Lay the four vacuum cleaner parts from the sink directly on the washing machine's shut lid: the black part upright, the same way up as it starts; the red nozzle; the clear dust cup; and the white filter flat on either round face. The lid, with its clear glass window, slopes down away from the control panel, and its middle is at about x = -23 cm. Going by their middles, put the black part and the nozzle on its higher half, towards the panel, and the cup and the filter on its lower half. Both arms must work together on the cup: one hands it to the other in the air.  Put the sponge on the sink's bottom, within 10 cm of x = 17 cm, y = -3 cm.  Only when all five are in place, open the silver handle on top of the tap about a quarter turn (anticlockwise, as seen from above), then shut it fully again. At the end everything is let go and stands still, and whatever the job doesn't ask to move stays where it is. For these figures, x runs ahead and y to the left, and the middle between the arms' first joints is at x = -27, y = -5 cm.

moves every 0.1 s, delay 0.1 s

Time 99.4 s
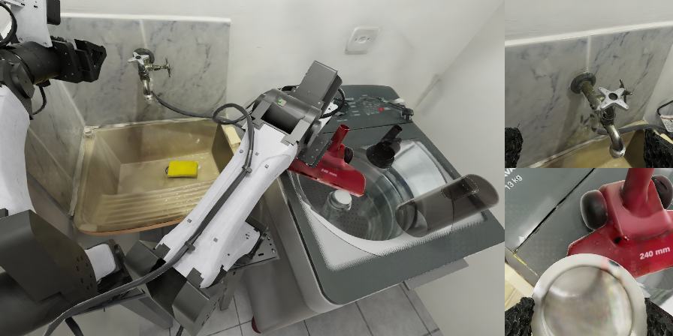C551 R543600342540573556581500442071 L421570369517521596599496484079

R524497498506504497500 L511504515506511502500
R528498497506505497500 L512502514507512502500
R540498490507511496500 L512505516508513502500
R532497497506506496500 L510507514505511501500
R533498499506505495500 L511506513506511501500
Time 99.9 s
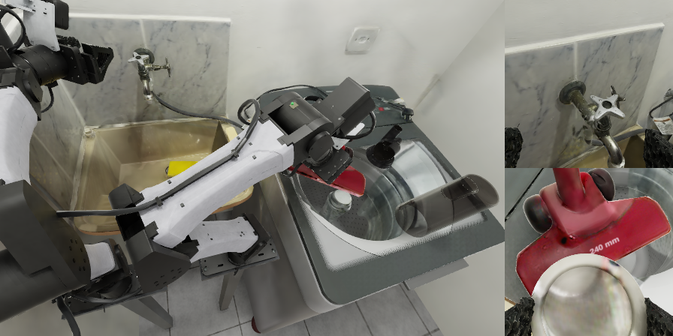C551 R553601334548574548569502428071 L423572374527516595596498473079

R537498497506507494500 L513504513507512501500
R545499490507511493500 L513507515507513501500
R547504487506513493500 L513510516506514500500
R545507486506513492500 L513510515506514500500
R545509486506513491500 L514509514507514500500
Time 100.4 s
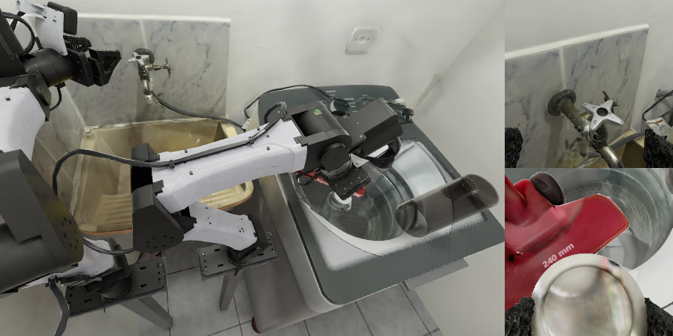C551 R564605327553575540555505417071 L425574379537510592593501463079

R541514484506513491500 L515509513507514500500
R538518484505513490500 L515509513507514500500
R536521484505513490500 L514509513506514499500
R530511490505510490500 L512507509505511499500
R530511487505511489500 L510506505503508499500
